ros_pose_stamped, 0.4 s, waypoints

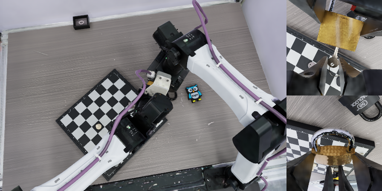R 363 -93 116, 10 12 -99, -68 -71 -16, 66. L 313 -48 116, 71 -29 -65, -46 -88 -11, 18. Camera 152 0 755, 26 -4 -96, -16 -99 0
right_pose: {position: {x: 0.3626, y: -0.0930, z: 0.1158}, orientation: {x: -0.926, y: 0.370, z: -0.023, w: 0.076}}
right_gripper: {position: 0.0664}
left_pose: {position: {x: 0.3128, y: -0.0480, z: 0.1162}, orientation: {x: 0.875, y: -0.238, z: 0.418, w: 0.052}}
left_gripper: {position: 0.0184}

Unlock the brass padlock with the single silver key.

right_pose: {position: {x: 0.3607, y: -0.0920, z: 0.1166}, orientation: {x: -0.926, y: 0.369, z: -0.017, w: 0.081}}
right_gripper: {position: 0.0256}
left_pose: {position: {x: 0.3190, y: -0.0559, z: 0.1187}, orientation: {x: 0.872, y: -0.239, z: 0.422, w: 0.058}}
left_gripper: {position: 0.0000}
